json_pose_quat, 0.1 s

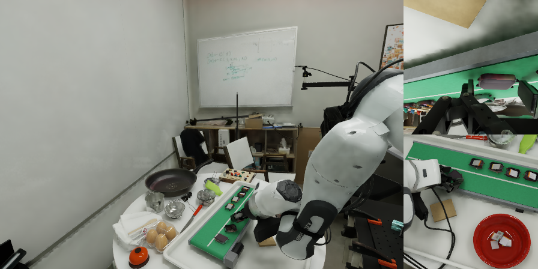R 610 52 62, 61 -37 -70, 51 86 0, 60. Camera 331 745 604, 53 -81 -24, -84 -54 -4
{"arm": {"position": [0.610, 0.052, 0.062], "rotation": [0.371, 0.245, 0.890, -0.104], "gripper": 0.060}}

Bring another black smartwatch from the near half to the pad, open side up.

{"arm": {"position": [0.609, 0.053, 0.063], "rotation": [0.368, 0.247, 0.891, -0.102], "gripper": 0.020}}
